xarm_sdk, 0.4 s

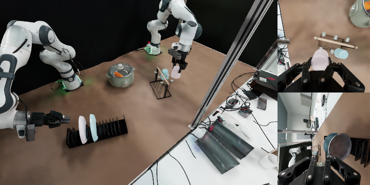R 578 -668 244, 30 85 -44, -15 -42 -90, 27. L 631 185 255, 1 -11 -99, -99 11 -2, 64. Camera 1164 -592 913, -56 41 -72, 59 80 0
right.set_servo_cartesian([577.7, -668.1, 244.1, -116.3, 0.3, -19.6])
right.set_gripper_position(258)
left.set_servo_cartesian([630.6, 184.8, 255.4, -178.9, -6.4, -96.5])
left.set_gripper_position(624)

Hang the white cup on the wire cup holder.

right.set_servo_cartesian([577.1, -667.9, 243.2, -116.2, 0.2, -19.8])
right.set_gripper_position(260)
left.set_servo_cartesian([634.4, 154.6, 257.8, -180.5, -6.6, -95.3])
left.set_gripper_position(234)
